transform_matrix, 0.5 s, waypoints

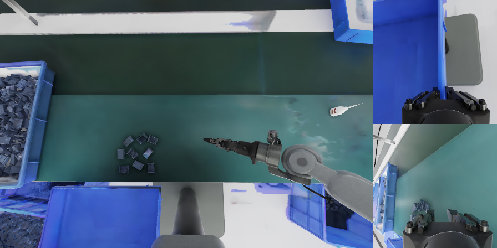R 361 -76 110, 26 81 -53, 2 -55 -83, 28. L -134 328 39, 20 -34 -92, -98 0 -22, 11. Camera 290 3 710, 22 1 -97, 0 -100 -1
right matrix: 0.965 0.019 0.263 0.361 -0.209 -0.552 0.807 -0.076 0.160 -0.834 -0.528 0.110; gripper: 0.028
left matrix: -0.070 -0.976 0.204 -0.134 -0.941 -0.003 -0.338 0.328 0.331 -0.216 -0.919 0.039; gripper: 0.011

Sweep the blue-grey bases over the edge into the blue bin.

right matrix: 0.962 -0.034 0.270 0.393 -0.259 -0.421 0.869 0.048 0.084 -0.906 -0.414 0.079; gripper: 0.026
left matrix: -0.016 -0.974 0.226 -0.149 -0.940 -0.062 -0.335 0.313 0.340 -0.217 -0.915 -0.071; gripper: 0.000
